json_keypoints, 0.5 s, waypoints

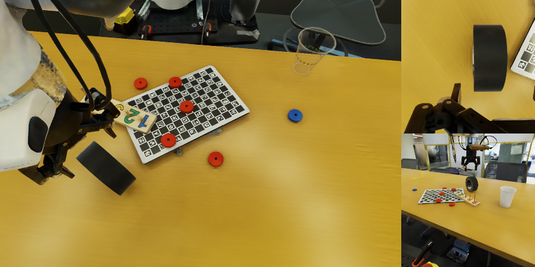R 741 -88 163, 0 0 -100, -77 63 1, 84. Camera 894 95 543, -44 1 -90, 1 100 1
{"arm": {"points": [742.0, -88.2, 282.5, 781.8, -120.5, 162.2, 701.2, -54.7, 162.8]}}

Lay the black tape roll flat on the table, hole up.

{"arm": {"points": [733.1, -96.6, 224.4, 773.8, -129.2, 104.5, 692.6, -64.2, 104.3]}}
